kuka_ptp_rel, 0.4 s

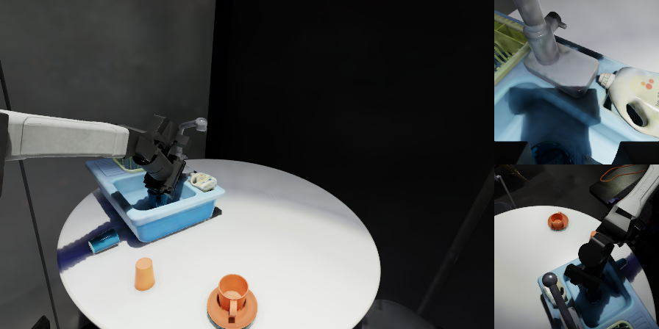R joints 8 144 129 -29 -9 -3, 619 116 70, 68 26 -68, 29 -95 -7, 25. Camera 193 -361 431, 82 44 -36, 52 -85 13

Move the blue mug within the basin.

PTP_REL {A1 -0.03, A2 0.20, A3 0.23, A4 -0.28, A5 -0.01, A6 -0.04}
GRIP(23.4)
